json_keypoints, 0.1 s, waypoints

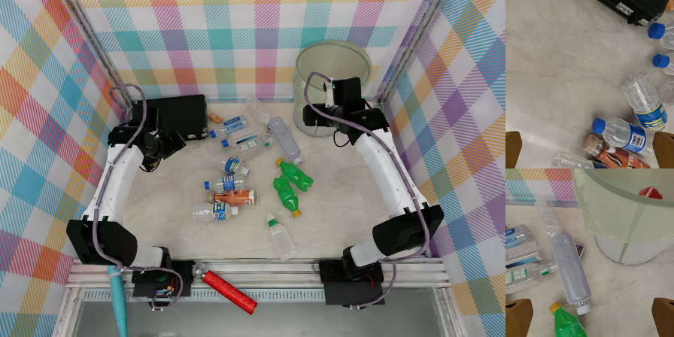R 412 -205 313, 73 14 -67, 12 -99 -7, 79. L 330 285 219, 42 -4 -91, 50 -82 26, 87. Camera -159 -1 970, 50 1 -87, 0 -100 -2
{"right": {"points": [324.5, -221.6, 394.0, 405.5, -156.1, 316.3, 417.7, -254.6, 309.8]}, "left": {"points": [280.5, 289.6, 328.0, 357.3, 241.2, 233.1, 303.6, 329.0, 204.9]}}

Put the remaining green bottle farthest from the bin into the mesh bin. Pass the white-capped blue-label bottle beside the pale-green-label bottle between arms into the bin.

{"right": {"points": [294.1, -202.6, 357.8, 365.9, -138.7, 268.3, 375.0, -245.0, 263.5]}, "left": {"points": [294.4, 266.4, 317.1, 368.3, 220.6, 218.4, 306.4, 304.5, 191.8]}}
